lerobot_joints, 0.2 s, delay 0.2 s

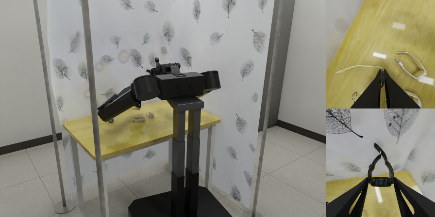R joints -64 16 55 -94 -28 -50 72, 718 -75 278, 88 8 -48, 8 -100 -1, 57. L joints 51 -28 -54 86 56 -8 -71, 633 85 64, 31 -39 -87, -78 -62 0, 7. Torso joints 120. Base. Camera -1330 668 794, 87 -35 -34, -37 -93 0
{"right_j1.pos": -64.2, "right_j2.pos": 16.0, "right_j3.pos": 54.9, "right_j4.pos": -94.0, "right_j5.pos": -27.8, "right_j6.pos": -50.4, "right_j7.pos": 72.5, "right_grip.pos": 57, "left_j1.pos": 51.0, "left_j2.pos": -28.2, "left_j3.pos": -53.6, "left_j4.pos": 86.4, "left_j5.pos": 56.1, "left_j6.pos": -7.6, "left_j7.pos": -71.0, "left_grip.pos": 7, "t1.pos": 120.0, "forward.pos": 0.0, "left.pos": 0.0, "turn_left.pos": 0.0}

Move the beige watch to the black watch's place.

{"right_j1.pos": -64.2, "right_j2.pos": 16.0, "right_j3.pos": 54.9, "right_j4.pos": -94.0, "right_j5.pos": -27.8, "right_j6.pos": -50.4, "right_j7.pos": 72.5, "right_grip.pos": 37, "left_j1.pos": 51.1, "left_j2.pos": -28.3, "left_j3.pos": -53.3, "left_j4.pos": 86.4, "left_j5.pos": 56.7, "left_j6.pos": -9.8, "left_j7.pos": -71.0, "left_grip.pos": 0, "t1.pos": 120.0, "forward.pos": 0.0, "left.pos": 0.0, "turn_left.pos": 0.0}
